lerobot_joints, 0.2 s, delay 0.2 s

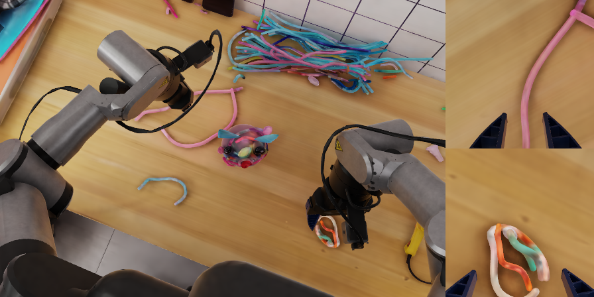R joints -78 -31 100 -58 70 -71 -78, 310 -150 38, -42 -6 -91, -40 91 12, 69. L joints -35 41 -24 -79 -132 -73 -81, 470 253 70, 27 -14 -95, -48 -88 0, 29. Camera 122 25 1164, 23 9 -97, 36 -93 0
{"right_j1.pos": -78.4, "right_j2.pos": -31.2, "right_j3.pos": 100.3, "right_j4.pos": -57.7, "right_j5.pos": 70.0, "right_j6.pos": -71.4, "right_j7.pos": -77.7, "right_grip.pos": 67, "left_j1.pos": -35.2, "left_j2.pos": 41.2, "left_j3.pos": -24.2, "left_j4.pos": -78.9, "left_j5.pos": -131.9, "left_j6.pos": -73.3, "left_j7.pos": -81.2, "left_grip.pos": 29}

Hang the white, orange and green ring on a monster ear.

{"right_j1.pos": -77.4, "right_j2.pos": -30.6, "right_j3.pos": 100.7, "right_j4.pos": -57.0, "right_j5.pos": 70.4, "right_j6.pos": -70.6, "right_j7.pos": -77.8, "right_grip.pos": 68, "left_j1.pos": -35.2, "left_j2.pos": 41.2, "left_j3.pos": -24.2, "left_j4.pos": -78.9, "left_j5.pos": -131.9, "left_j6.pos": -73.3, "left_j7.pos": -81.2, "left_grip.pos": 29}
